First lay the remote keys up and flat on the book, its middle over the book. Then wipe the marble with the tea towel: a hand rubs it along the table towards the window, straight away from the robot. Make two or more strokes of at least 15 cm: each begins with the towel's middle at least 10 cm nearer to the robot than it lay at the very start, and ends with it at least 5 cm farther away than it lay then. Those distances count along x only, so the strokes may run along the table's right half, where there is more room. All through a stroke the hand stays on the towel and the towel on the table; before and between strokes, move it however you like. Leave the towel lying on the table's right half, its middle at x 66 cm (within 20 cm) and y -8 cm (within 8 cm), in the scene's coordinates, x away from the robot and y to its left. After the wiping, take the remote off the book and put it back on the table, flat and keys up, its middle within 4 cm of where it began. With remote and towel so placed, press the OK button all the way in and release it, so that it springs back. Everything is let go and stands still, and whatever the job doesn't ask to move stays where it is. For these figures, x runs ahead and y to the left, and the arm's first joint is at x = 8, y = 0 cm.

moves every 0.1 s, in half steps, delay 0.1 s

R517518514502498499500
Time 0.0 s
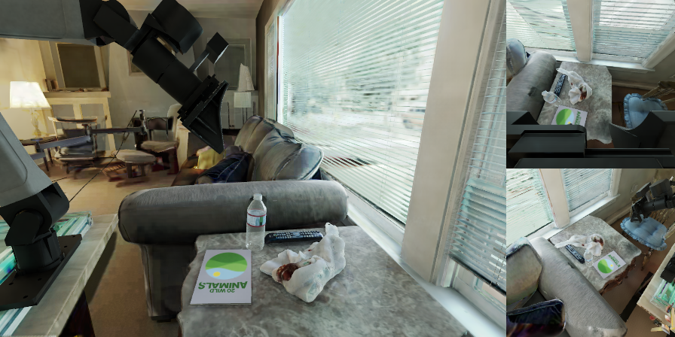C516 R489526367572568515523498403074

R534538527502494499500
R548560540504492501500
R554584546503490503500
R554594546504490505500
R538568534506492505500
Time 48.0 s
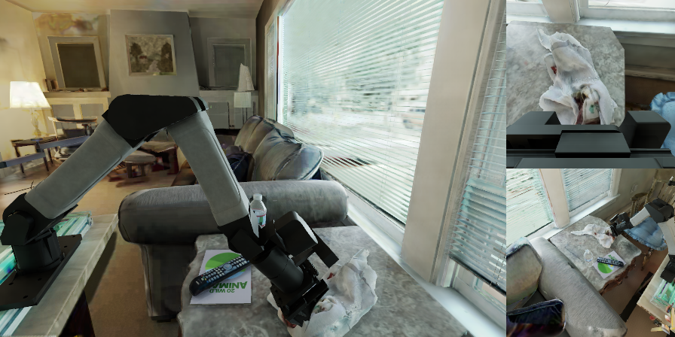C516 R531616354561577518525502403038

R502476479498508492490
R500478479496508495490
R495482478497508497490
R491486478497508499490
R487490479496508499490
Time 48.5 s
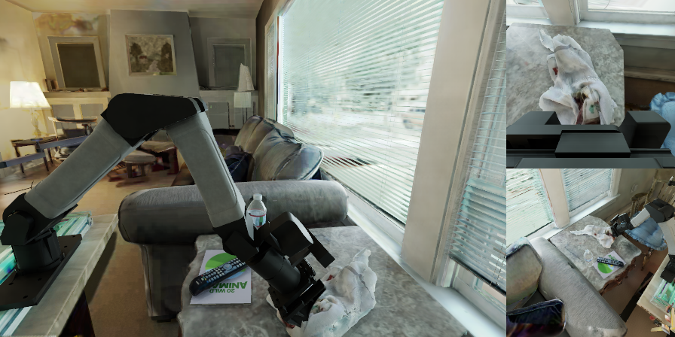C516 R530616354563576517525502403038

R489490478496508501490
R489490478497508503490
R489490478497508503490
R489490478497508503490
R489490478497508503490
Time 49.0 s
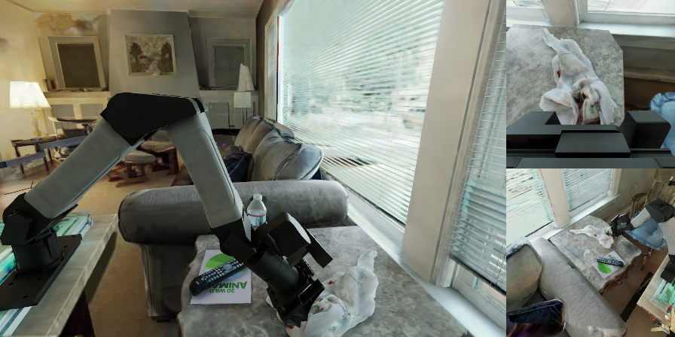C516 R530616354564575517524502403038

R489490478497506503490
R492490480497506503490
R497492482496506501490
R503492484
R507490489
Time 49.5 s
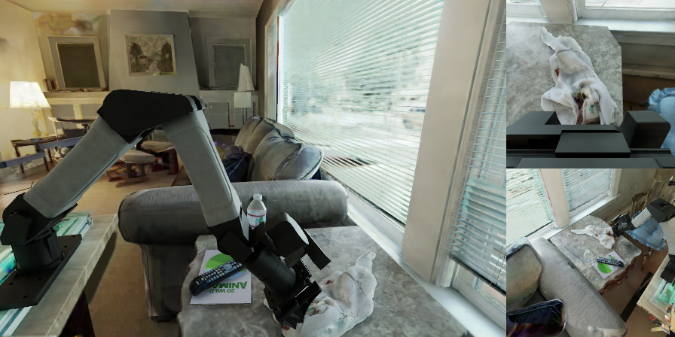C516 R528616352562577516522502403038

R510490491
R510490493
R512492492
R513490494
R513492496
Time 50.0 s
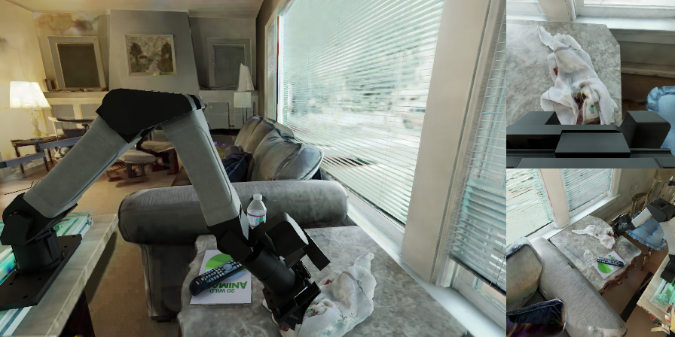C516 R527616352561578515521501402038

R511490496
R511492496
R512492498
R512492498
R511492501
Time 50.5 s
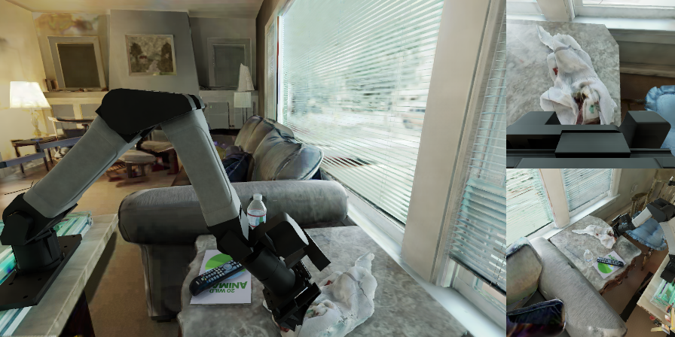C516 R527616351562578514521501402038

R511492501
R511492501
R511492501
R509494503
R508494504
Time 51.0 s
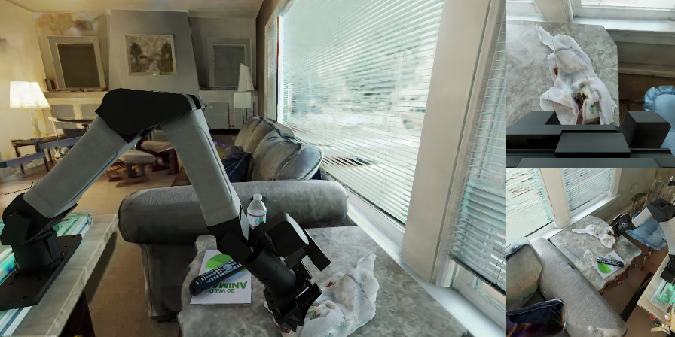C516 R528616351562577513520500402038

R506494506
R505494509
R505496509
R505496509
R505496509
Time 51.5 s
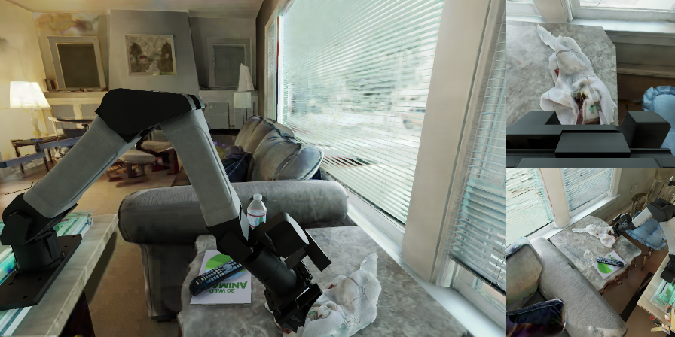C516 R528615350563577512519499402038

R505496509
R504496507
R504496505
R504496507
R504496505
R504496505
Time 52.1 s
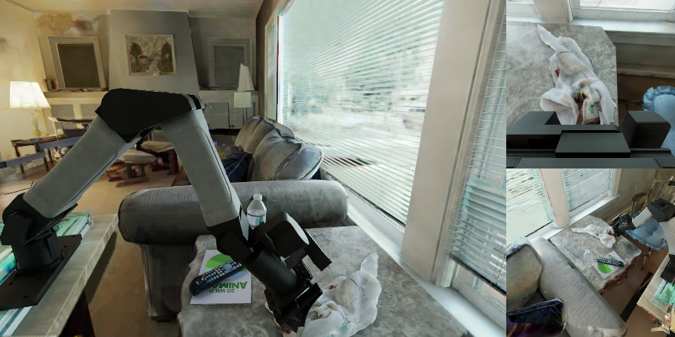C516 R528615350563577512520499402038

R504496505
R504496505
R503498503
R503498503
hold
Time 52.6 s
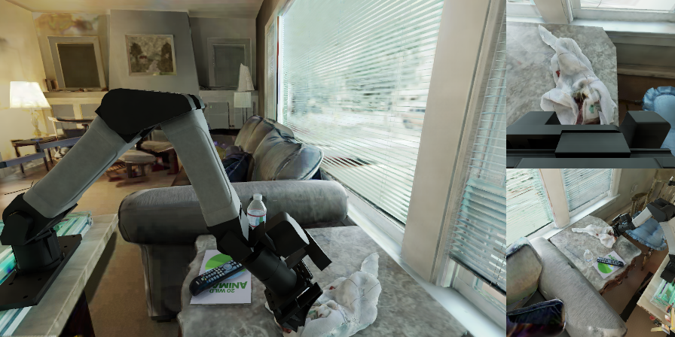C516 R528615350563577512520500402038

hold
hold
hold
hold
hold
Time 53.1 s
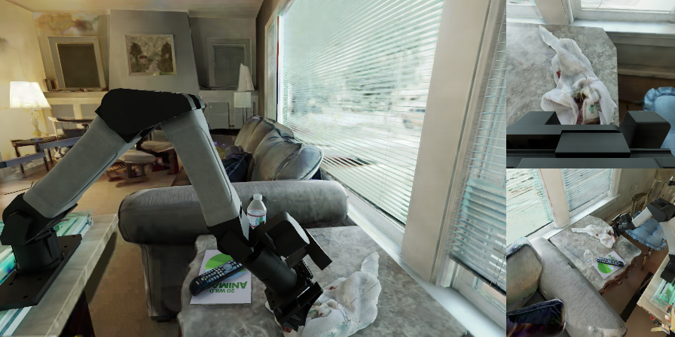C516 R528615350563576513520500402038

hold
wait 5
R499500498500500500534
R499500498500500500534
R500500500500500500532
R498502501501500502512
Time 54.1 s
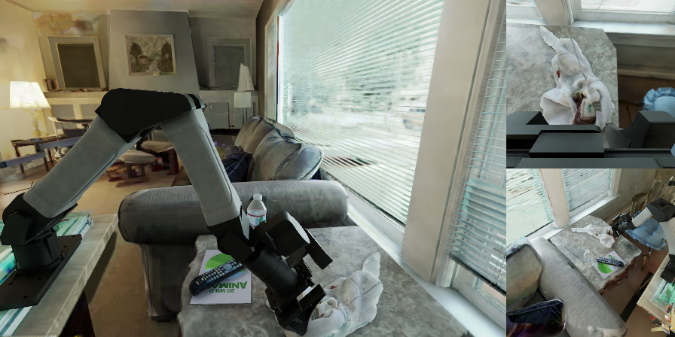C516 R529615351564576513520500402066

R494504500
R493504498
R494504500
R494504500
R498476501500500500500
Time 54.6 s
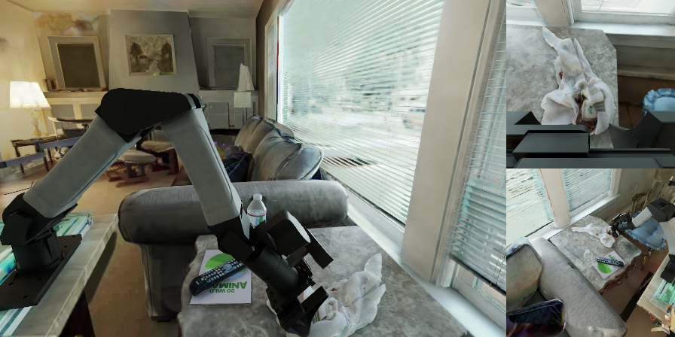C516 R529615351564576513520500402071

R506448500501500496500
R512420498500500492500
R516406499500500487500
R496404508500500492500
R469412514
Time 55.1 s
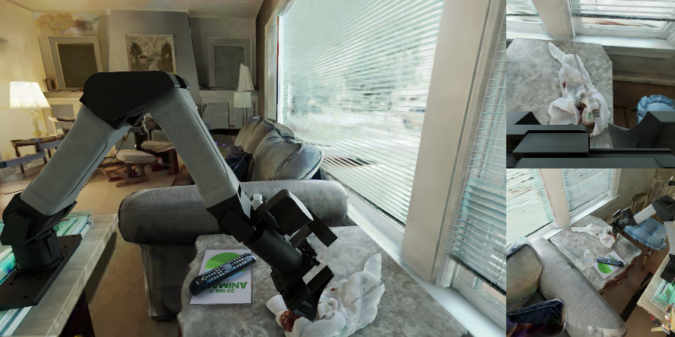C516 R533601351568572513520499402071

R436446530501492504500
R416478547502484506500
R421508548502482506500
R420526552504480505500
R430524551504480499500
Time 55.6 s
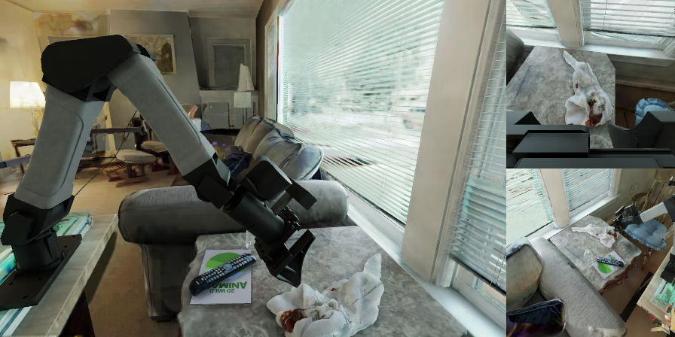C516 R525589356569570517525499403071

R442514549503482495500
R448504554503480489500
R451500557504480486500
R453498550504482486500
R451506551503482489500
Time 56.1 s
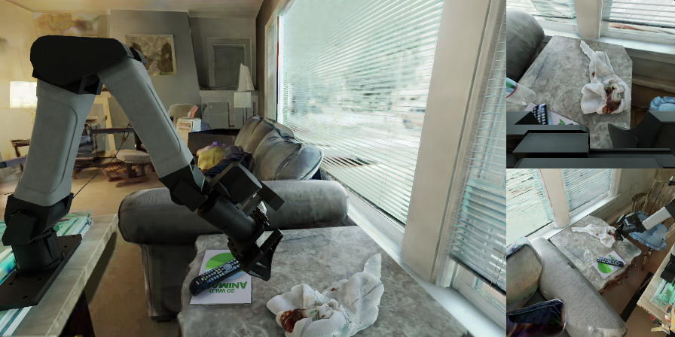C516 R509594366565571527537502407071

R449512551503482489500
R447516552503482491500
R446520555504482492500
R448520556505482490500
R456518554505484490500
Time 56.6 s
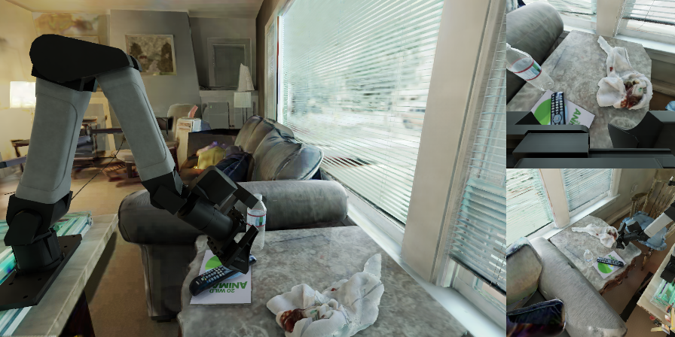C516 R497598376562570536548502412071

R455524558505482488495
R458530561507484489495
R460536554506486492500
R466538544505490494500
R476532537504492492500
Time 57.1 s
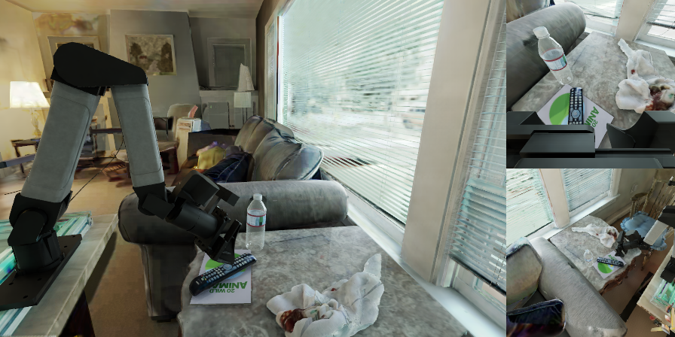C516 R487602388559566546560501420065

R482526531504494492500
R482526524504496492500
R484524517503498495500
R488520508
R489518505
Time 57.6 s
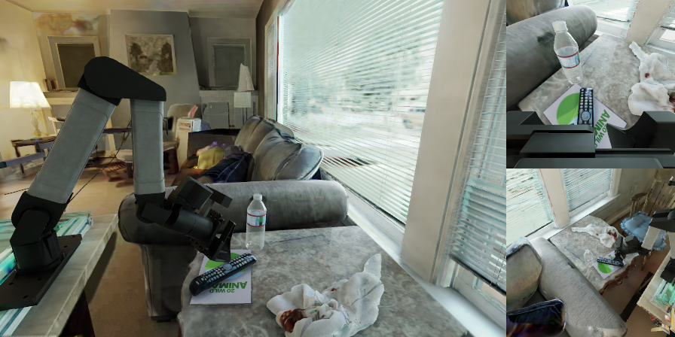C516 R485606394559563551565501424065

R489518504501502497500
R485524505
R482526503501500502500
R480526504
R485520500
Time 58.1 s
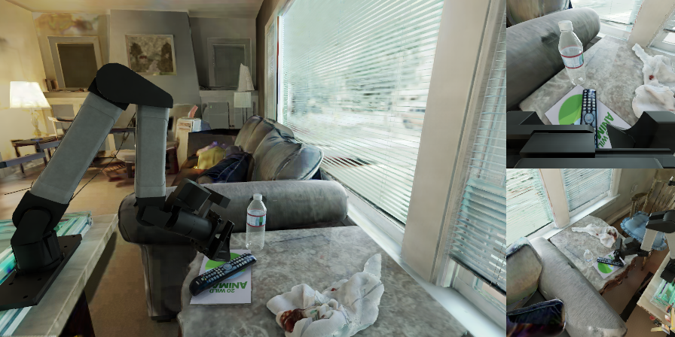C516 R484607397559561553567500426065

R487518498
R488514495
R489514493
R489516491
R489516491
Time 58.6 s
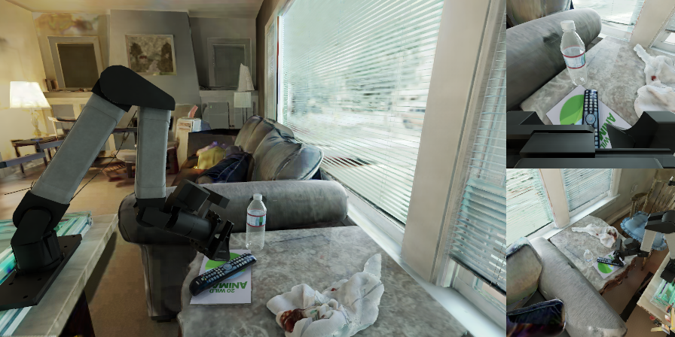C516 R484607398559560554567500426065

R489516493
R490510495
R496504499
hold
hold
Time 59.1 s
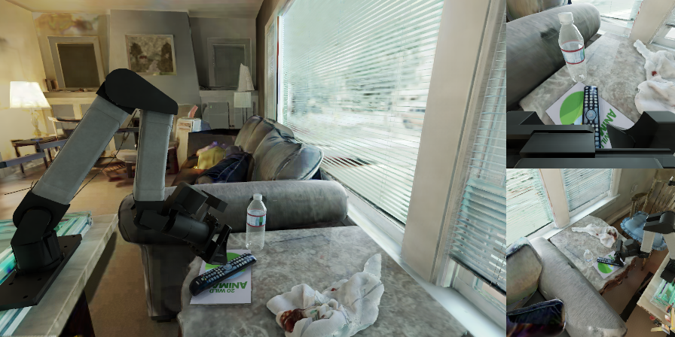C516 R482610397559562552566501425065

hold
hold
hold
R509524508
R517540516
R520540517
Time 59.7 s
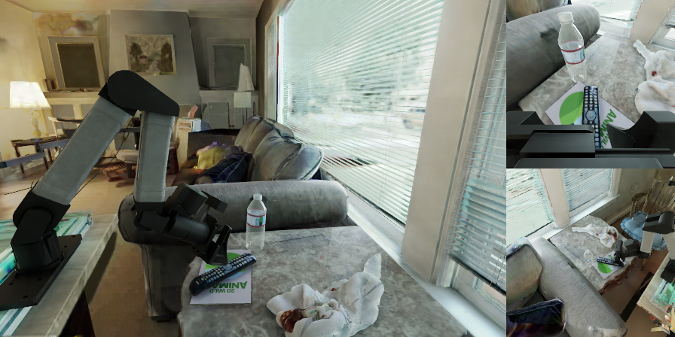C516 R482610397559561552566501425065

R524530518
R526518517504500492500
R526520515504500492500
R521518512502500493500
R516506512503500495500
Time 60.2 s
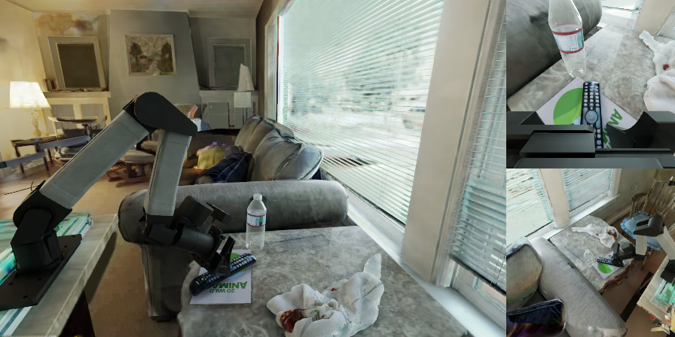C516 R484620399558563552566501425065

R516502512503500495500
R516502510503500495500
R515510508
R512514505
R510514505
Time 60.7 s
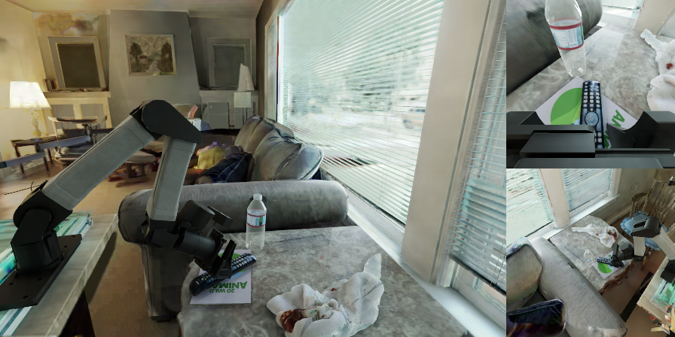C516 R484623400558563552566501425065

R513506507
R513498507
R513494507
R513492507
R513494507
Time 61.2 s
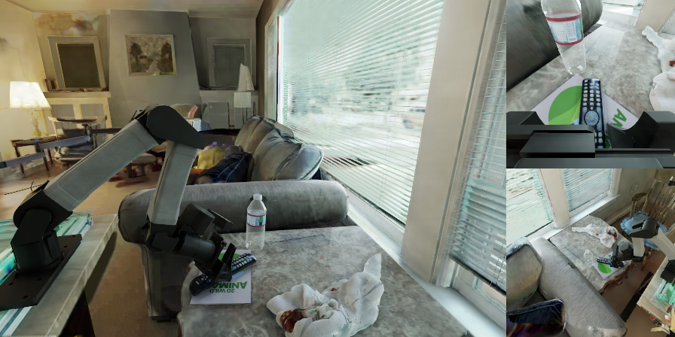C516 R484625400558563552566501425065

R510494505
R510496505
R505496503
hold
hold
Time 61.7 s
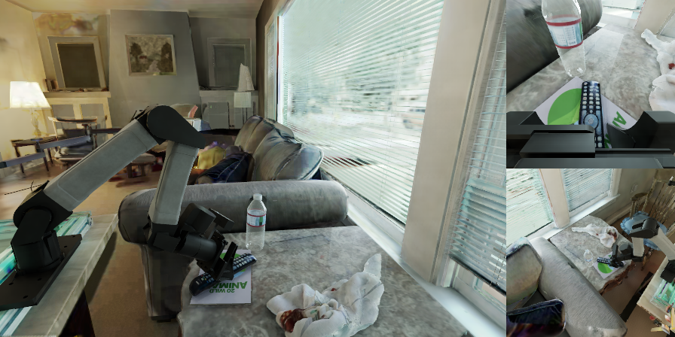C516 R486624401559562552566501425065

hold
R502500499500500500460
R502498499500500500460
R500500500500500500460
R500500500500500500460
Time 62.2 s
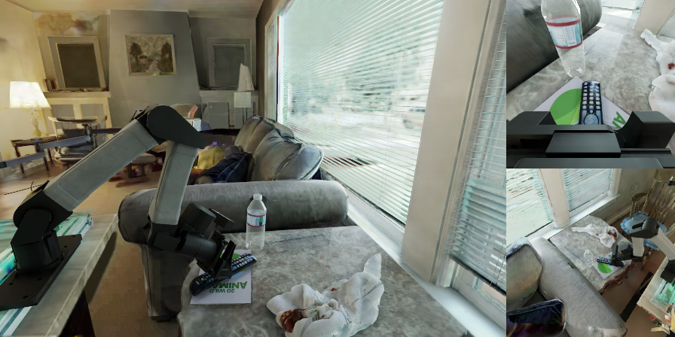C516 R486624400559562552566501425045

R500500500500500500460
R500500500500500500460
R508474504501500496490
R515448508504500492490
R520424511505500490490
R528406516507500487490
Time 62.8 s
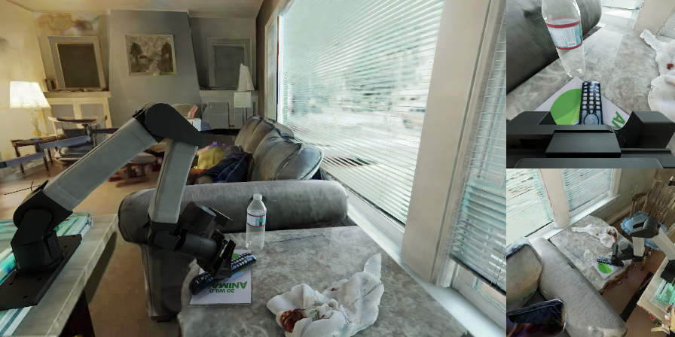C516 R486622400559562552566500425045

R544406514505500490490
R550418505501498497490
R560462498496498508490
R572500496493496513490
R551520495493496513490
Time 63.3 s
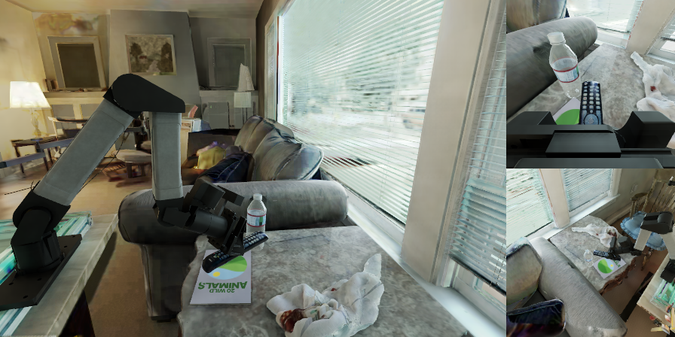C516 R495608403563556554565499424045

R543524497493494513490
R540528500493492513490
R545522503495492512490
R565506507497494505490
R572502509499494504490
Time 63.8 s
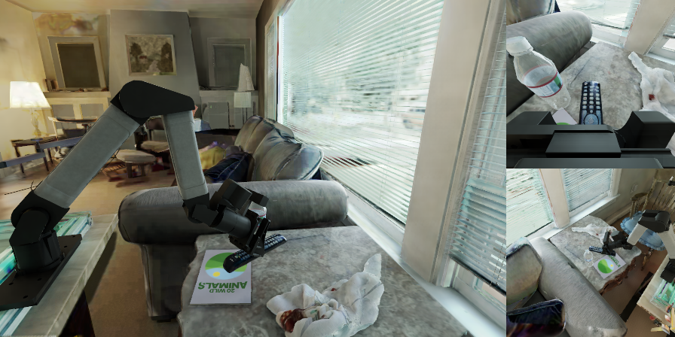C516 R510609404561560552565500424045

R562504510499494504490
R562510516497492505490
R557514522498492507490
R551514524498492507490
R551512535498494507490
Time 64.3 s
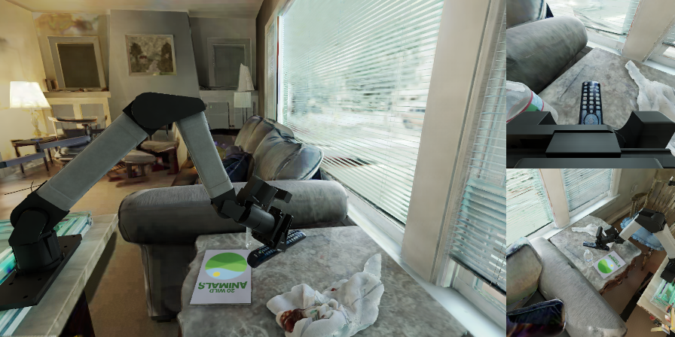C516 R526608408561560553566500425045

R548512546497494505490
R542514548497494505490
R533516559497496505490
R525520568498496507490
R522520562498498507490
